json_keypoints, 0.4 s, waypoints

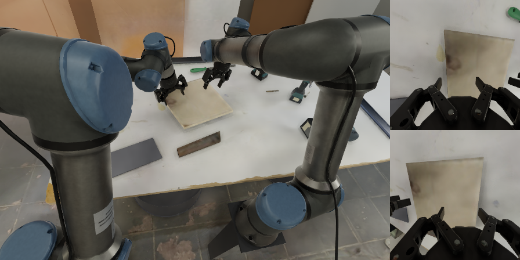R 616 -276 94, -8 24 -97, 33 -91 -25, 88. L 556 -83 92, 10 -23 -97, 37 -89 25, 88. Camera -116 7 748, 58 -18 -79, -18 -98 9
{"right": {"points": [626.2, -304.7, 209.7, 598.4, -226.9, 107.3, 634.2, -324.6, 79.9]}, "left": {"points": [543.3, -54.5, 207.6, 575.3, -130.6, 105.2, 535.9, -34.4, 77.8]}}

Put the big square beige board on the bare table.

{"right": {"points": [641.8, -310.8, 186.8, 613.3, -233.1, 84.6, 649.9, -330.5, 57.1]}, "left": {"points": [546.4, -64.5, 183.0, 578.4, -140.5, 80.5, 538.9, -44.2, 53.3]}}
